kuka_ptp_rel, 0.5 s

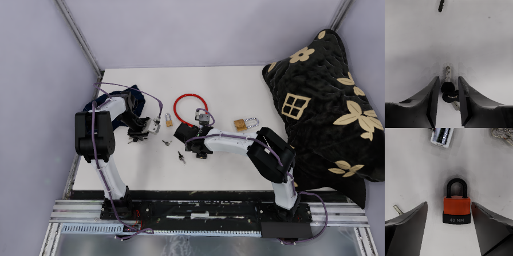R joints 58 114 77 -35 30 59, 271 17 46, 57 -4 -82, -10 -99 -3, 64. L joints 2 112 74 -59 24 107, 332 279 29, -10 -41 -91, -97 23 1, 26. Camera -163 2 965, 50 5 -87, 2 -100 -4

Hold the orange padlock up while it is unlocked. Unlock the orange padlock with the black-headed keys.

R: PTP_REL {A1 -0.01, A2 0.71, A3 -0.98, A4 0.53, A5 0.08, A6 -0.39}
R: GRIP(63.8)
L: PTP_REL {A1 0.28, A2 0.63, A3 -0.25, A4 -0.19, A5 0.44, A6 0.33}
